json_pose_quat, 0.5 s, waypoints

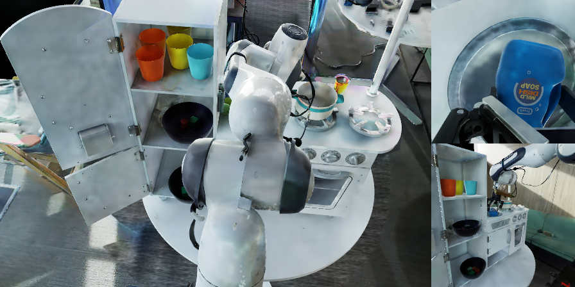R 691 14 473, 12 19 -97, 25 94 22, 68. Camera -204 -18 1320, 65 12 -75, 19 -98 1
{"arm": {"position": [0.691, 0.014, 0.473], "rotation": [0.048, 0.133, 0.985, 0.104], "gripper": 0.068}}

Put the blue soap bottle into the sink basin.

{"arm": {"position": [0.696, 0.015, 0.450], "rotation": [0.045, 0.145, 0.982, 0.108], "gripper": 0.028}}
